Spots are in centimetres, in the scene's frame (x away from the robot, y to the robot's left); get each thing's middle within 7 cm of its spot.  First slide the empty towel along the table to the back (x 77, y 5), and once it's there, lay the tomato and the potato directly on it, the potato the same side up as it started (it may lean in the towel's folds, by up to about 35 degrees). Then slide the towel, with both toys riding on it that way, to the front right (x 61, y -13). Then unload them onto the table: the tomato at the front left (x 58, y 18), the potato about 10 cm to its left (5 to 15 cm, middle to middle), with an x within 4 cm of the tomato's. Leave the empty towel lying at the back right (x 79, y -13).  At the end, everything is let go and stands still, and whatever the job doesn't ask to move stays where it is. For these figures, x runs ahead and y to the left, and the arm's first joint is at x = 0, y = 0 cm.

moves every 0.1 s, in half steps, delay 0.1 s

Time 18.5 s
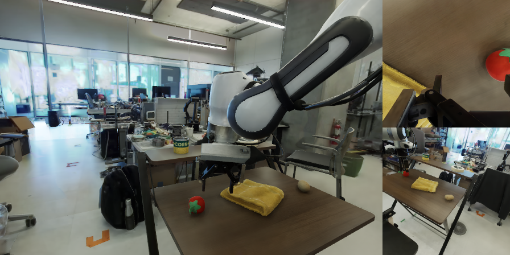C510 R520576383498599513400498500078e604455310

R434510515499432506500
R456518517499458506500
R469524515498476504500
R478516514498486504500
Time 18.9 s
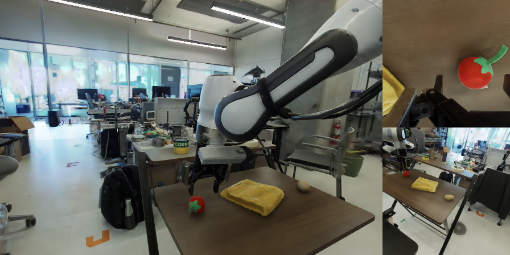C510 R511579383492599511405496469077e602463311

R483506510500490503500
R486496508500494503500
R489490508500494503500
R492488506
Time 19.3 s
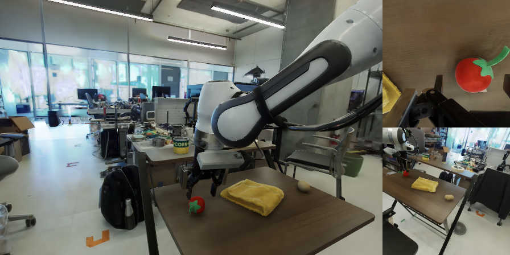C510 R509581383492599511406496467077e601467312

R492488506
R495492503
R497496502
hold
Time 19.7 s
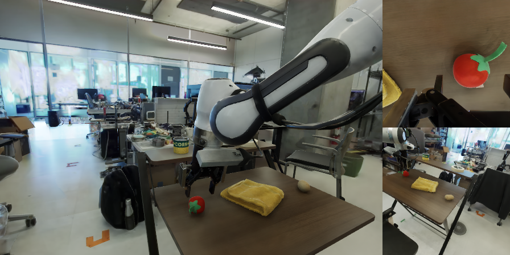C510 R508580384491599511407496465077e601467312

hold
hold
hold
hold
